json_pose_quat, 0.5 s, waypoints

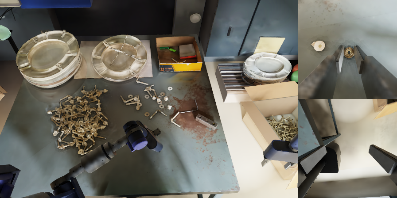R 420 -464 117, 1 1 -100, 1 -100 -1, 90. L 516 61 26, 32 -33 -89, -72 -69 0, 21. Camera -71 23 1086, 63 9 -77, 13 -99 0
{"right": {"position": [0.420, -0.464, 0.117], "rotation": [0.004, -1.000, -0.003, -0.003], "gripper": 0.090}, "left": {"position": [0.516, 0.061, 0.026], "rotation": [0.094, 0.894, -0.379, 0.220], "gripper": 0.021}}

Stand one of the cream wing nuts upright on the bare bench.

{"right": {"rotation": [0.004, -1.000, -0.003, -0.002]}, "left": {"position": [0.516, 0.061, 0.023], "rotation": [0.094, 0.894, -0.381, 0.216]}}
